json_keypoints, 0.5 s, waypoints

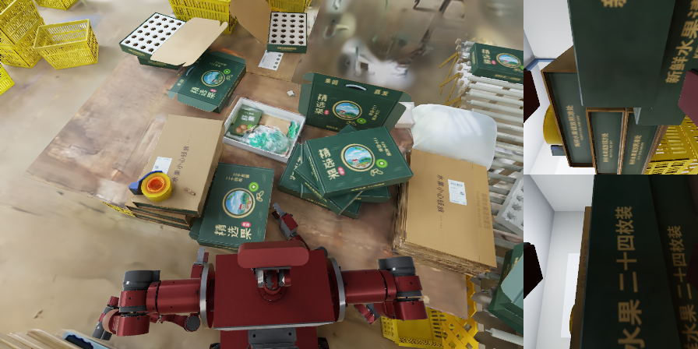R 424 -58 109, 86 51 1, 0 1 -100, 92. L 231 286 106, 99 -10 1, 1 -1 -100, 87. Camera -113 31 1389, 50 -2 -86, -5 -100 0
{"right": {"points": [320.7, -119.5, 108.3, 423.8, -58.8, 164.9, 424.1, -57.8, 53.2]}, "left": {"points": [111.4, 297.9, 104.3, 231.3, 285.4, 52.2, 230.3, 286.3, 158.9]}}

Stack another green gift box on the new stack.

{"right": {"points": [282.5, -222.7, 212.2, 397.3, -179.3, 261.9, 390.6, -177.7, 150.3]}, "left": {"points": [83.4, 253.9, 174.1, 190.3, 188.1, 136.3, 184.2, 203.1, 240.8]}}
